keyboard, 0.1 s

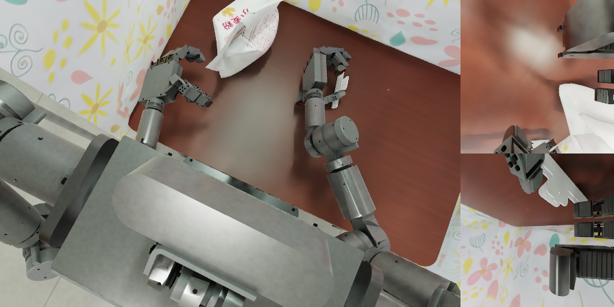R 331 877 376, 93 36 -1, -10 22 -97, 62, tips -59 -56 143, -75 -126 141, -52 -147 140, -6 -90 64. L -90 820 330, 72 68 -13, -25 44 87, 124, tips -62 49 146, -92 188 127, -71 214 122, -11 105 33. Camera 932, 0 99 17, 100 0 0

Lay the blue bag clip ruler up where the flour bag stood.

R> a1 r7 z18 thumb 0 2 1 index -2 -4 1 middle -2 -4 1
